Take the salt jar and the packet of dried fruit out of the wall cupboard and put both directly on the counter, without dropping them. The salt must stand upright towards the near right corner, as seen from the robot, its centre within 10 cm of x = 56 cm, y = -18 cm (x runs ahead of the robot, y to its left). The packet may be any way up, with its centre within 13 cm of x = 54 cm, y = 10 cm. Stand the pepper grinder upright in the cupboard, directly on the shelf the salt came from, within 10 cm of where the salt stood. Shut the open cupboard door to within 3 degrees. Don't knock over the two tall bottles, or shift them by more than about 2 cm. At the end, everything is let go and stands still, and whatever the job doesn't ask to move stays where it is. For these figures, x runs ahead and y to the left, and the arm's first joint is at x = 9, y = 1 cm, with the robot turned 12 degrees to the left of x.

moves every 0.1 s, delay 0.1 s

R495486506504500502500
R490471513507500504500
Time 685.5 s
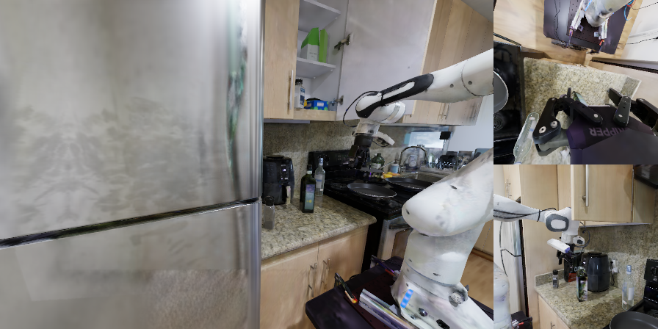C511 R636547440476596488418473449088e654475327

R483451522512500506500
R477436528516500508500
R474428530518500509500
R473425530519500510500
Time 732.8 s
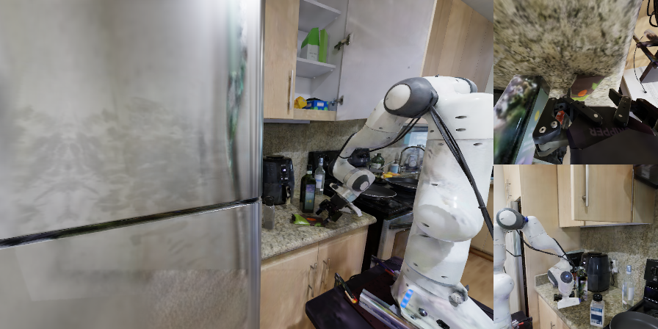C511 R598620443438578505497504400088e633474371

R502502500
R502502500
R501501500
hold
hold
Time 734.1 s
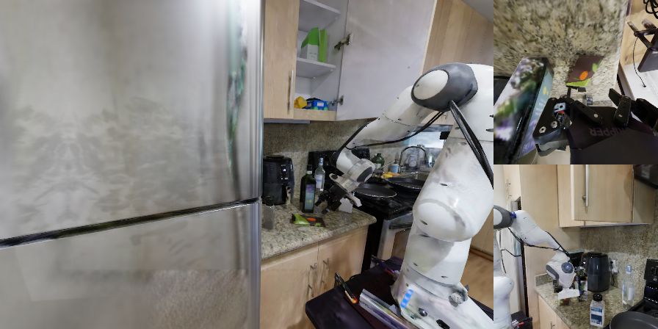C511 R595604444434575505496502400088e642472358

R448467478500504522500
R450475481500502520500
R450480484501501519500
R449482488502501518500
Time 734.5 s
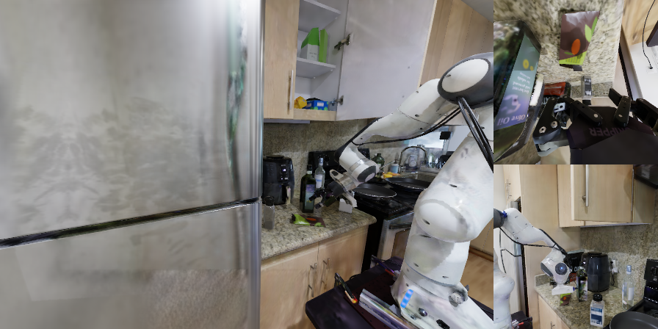C511 R581593438421561507491500400088e648472350

R448484490502502518500
R447486492502501517500
R449490494502501515500
R454494497503500513500
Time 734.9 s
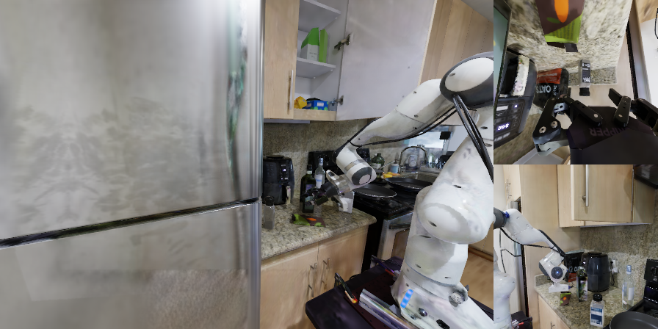C511 R567587434412547509490499401088e647472351

R462499499503500510500
R468502502503500508500
R472502505502501507500
R475502507502501506500
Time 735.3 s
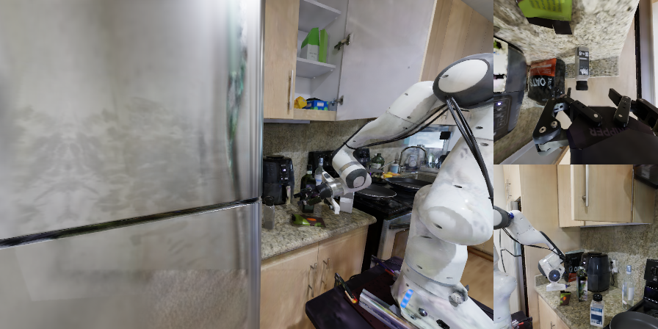C511 R557585432407537509490498401088e644472354

R477503507502501505500
R480504507503500504500
R482504507503500503500
R483504507503501503500
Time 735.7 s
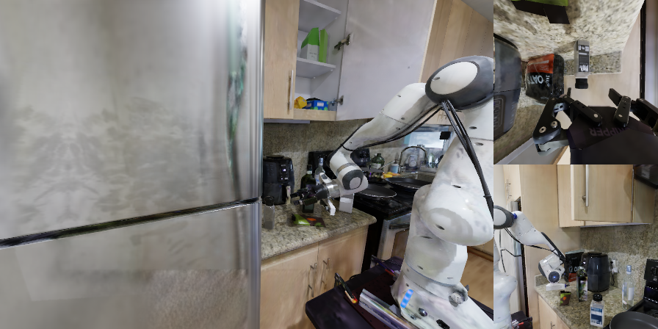C511 R552584432406533509490498401088e642472356

R483504507502501503500
R483504507502501503500
R486505507502501502500
R489505507503501501500
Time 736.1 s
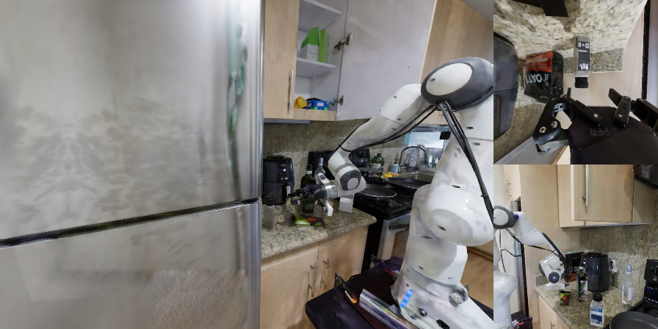C511 R549584432405530509490498401088e640472357

R491505507503501501500
R492505507
R492505507
R492505507
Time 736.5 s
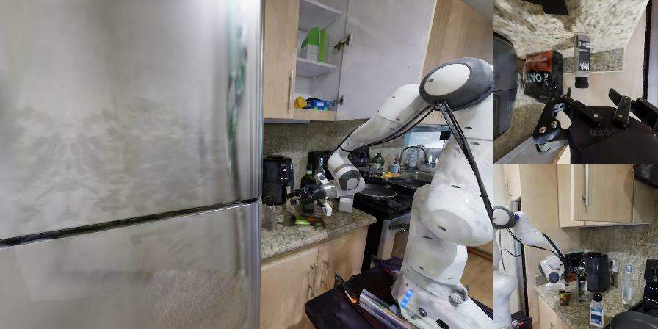C511 R549584432405530509490498401088e639472358

R493506505
R495505504
R498503502
hold
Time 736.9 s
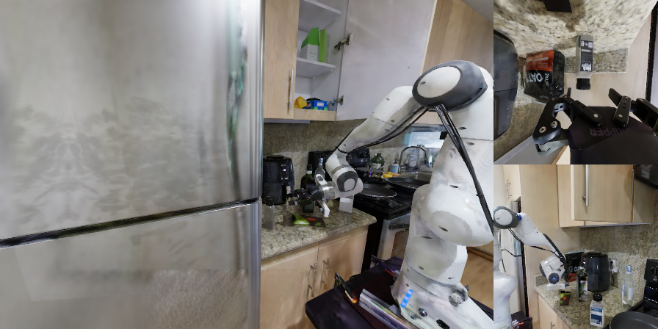C511 R547585433405529510489500401088e637472360

hold
R501497499
R501497499
R501497499
R501497499
R501497499
R501498499
R501497499
R501498499
R501498499
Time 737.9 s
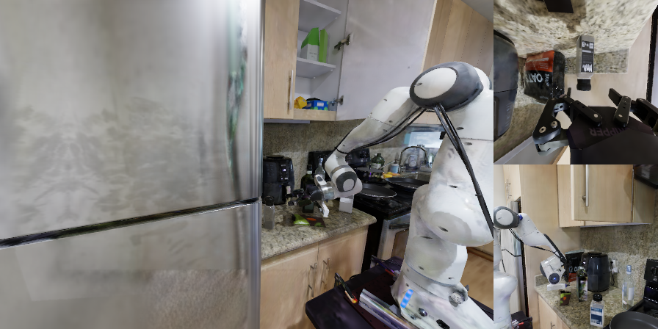C511 R546586434405529510489500401088e636472361

R501499499
R502500499
R502501499
R502501499
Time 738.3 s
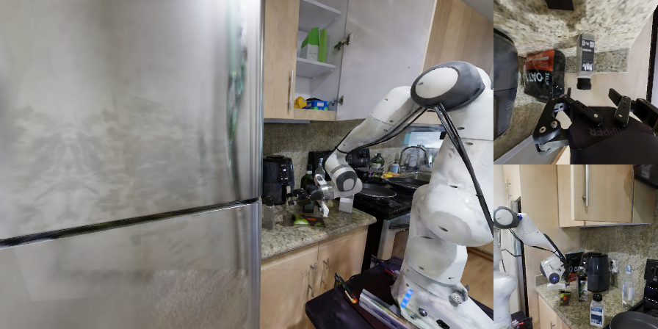C511 R546585434405529510489501401088e636472360

hold
hold
hold
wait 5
R485502501500497500484
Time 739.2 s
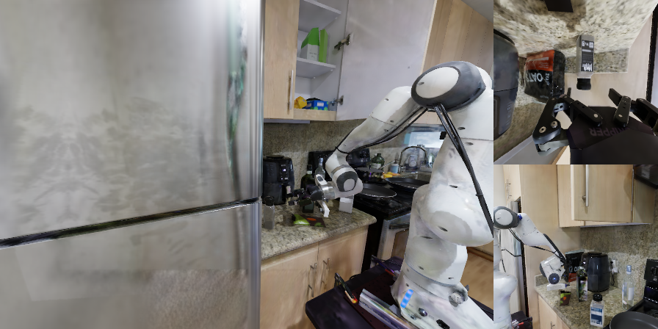C511 R547585433405529510489500401088e636472360

R470505503500495500484
R458506505500492500486
R457510506499493499500
R457514508499493498500
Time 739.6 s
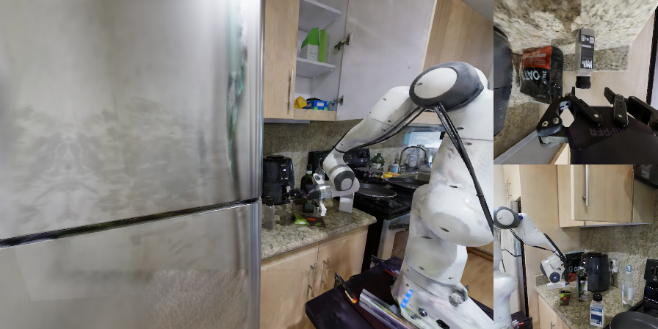C511 R542584433404528508492501400072e634472361

R461516508499494498500
R464515508499494499500
R468514508499495499500
R472514507498496499500
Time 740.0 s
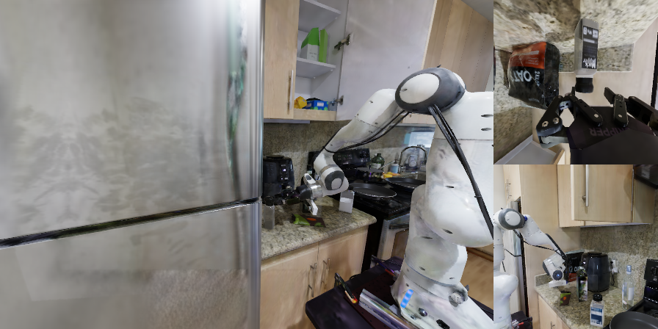C511 R533585434404529502498501400072e627474365

R476513506498496499500
R478511505499497500500
R480511505499497500500
R480510504499497500500
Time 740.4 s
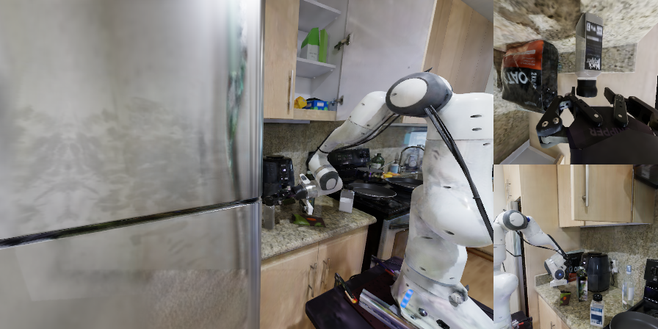C511 R529586435404529500500501400072e623475368

R480510504499497500500
R482510503
R484510502
R487509502
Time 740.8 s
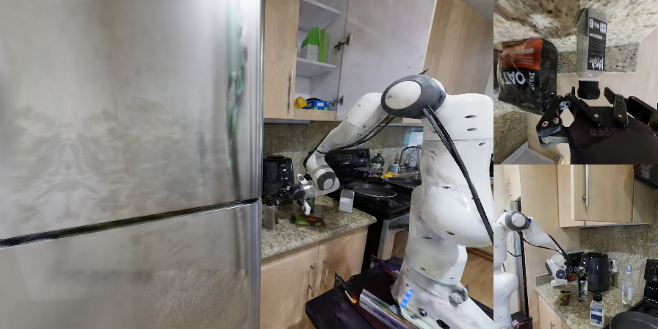C511 R526587436404529498502501400072e621476369

R489508502
R490508502
R490508501
R491508501
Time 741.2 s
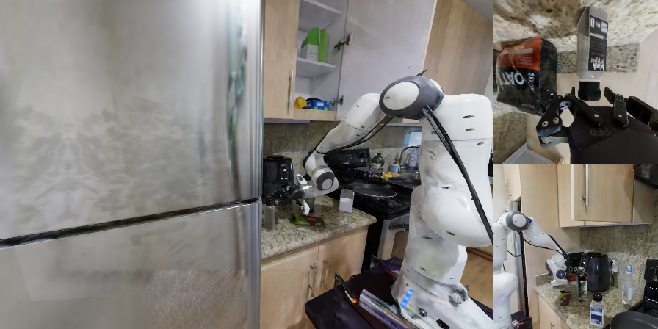C511 R525587436404529498502500400072e620476370

R493506501
R496504501
hold
R501498501
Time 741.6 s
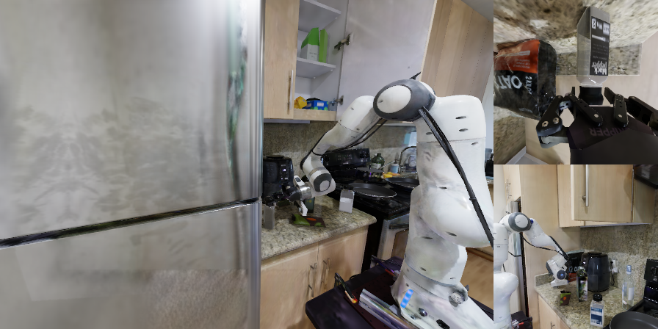C511 R523589436404529497504500400072e617477371

R502497500
R502497500
R502497499
R502497499
R502497499
R502497499
R502497499
R502497499
R502498499
R503499499
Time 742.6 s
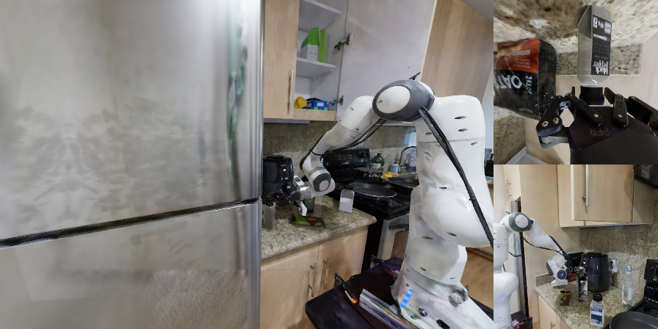C511 R522589436404529497504500400072e617477372

R503500499
R503501499
R502501499
hold
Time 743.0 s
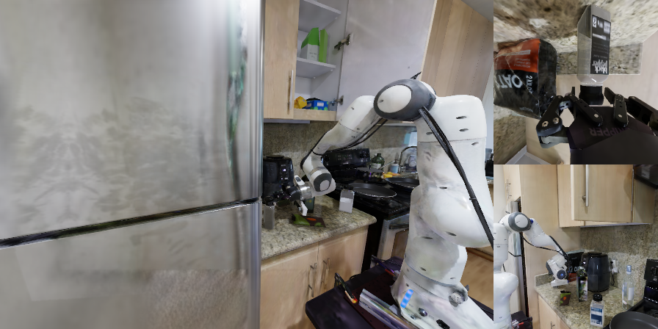C511 R523589436404529497503500400072e617477371

hold
hold
hold
R500500500500500499460
R500500500500500499460
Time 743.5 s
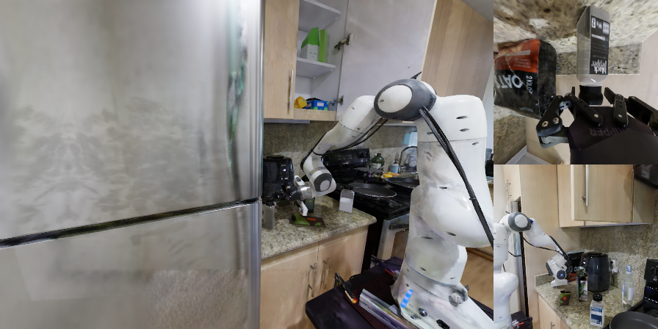C511 R523589436404529497503499400071e617477371

R500500500500500499460
R500501500500500499460
R500502500500500499460
R500502500500500499460
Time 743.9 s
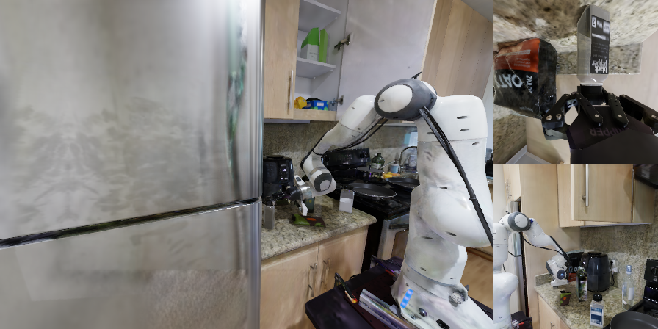C511 R523588436404529497503500400048e617477371

R500502500500500499460
R500502500500500499460
hold
hold
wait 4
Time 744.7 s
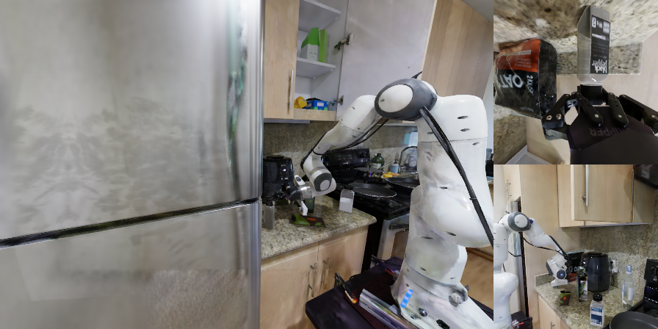C511 R523588436404529497503500400048e618477371

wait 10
R500484500
R500467500
R501443500
R501421501
R501429502501501504490
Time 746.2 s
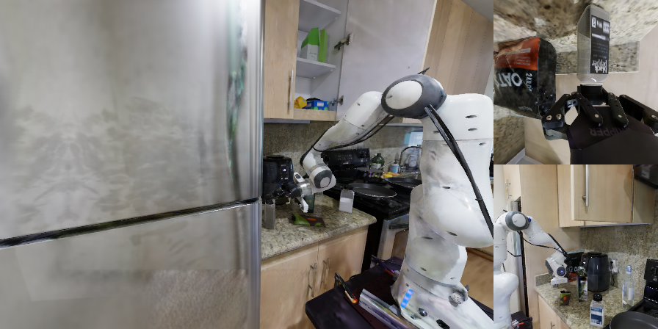C511 R523584436405532496504499400048e622475368

R511426502501503504490
R521427501500505504490
R537429500500509503490
R550427500500512504490
